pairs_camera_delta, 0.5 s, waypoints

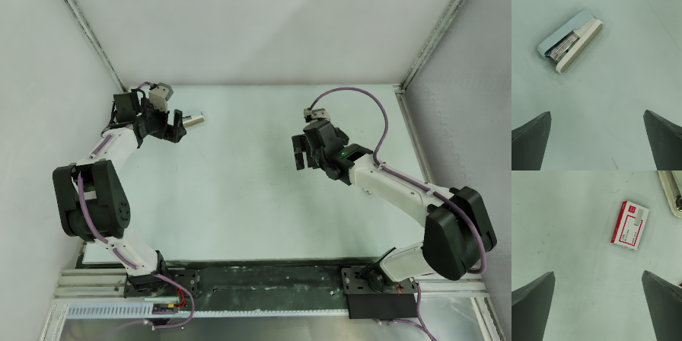R 179 -45 863, -3 -29 96, 98 -19 -3, 81. L -274 -145 919, 36 -36 86, 90 36 -23, 85. Camera 867, -1 -48 -88

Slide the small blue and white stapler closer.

R: position x=+101 y=+22 z=+9 rotation rx=-17.6 ry=-0.8 rz=-10.4 grip=-6 | L: position x=-12 y=-64 z=+89 rotation rx=+7.3 ry=+15.3 rz=+19.9
